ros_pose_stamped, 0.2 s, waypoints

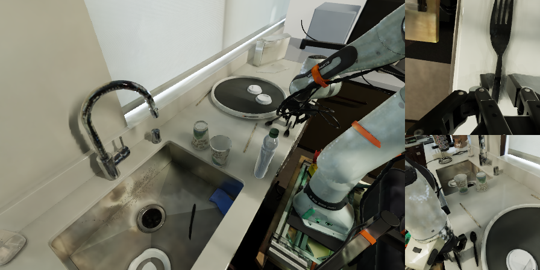R 213 -317 189, 0 -1 -100, 100 10 0, 28. Camera 138 558 824, 42 -59 -68, -81 -58 0
pose: {position: {x: 0.2130, y: -0.3167, z: 0.1891}, orientation: {x: 0.672, y: 0.740, z: -0.003, w: 0.003}}
gripper: {position: 0.0284}

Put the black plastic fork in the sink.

pose: {position: {x: 0.2145, y: -0.3152, z: 0.1861}, orientation: {x: 0.670, y: 0.742, z: -0.001, w: 0.002}}
gripper: {position: 0.0280}
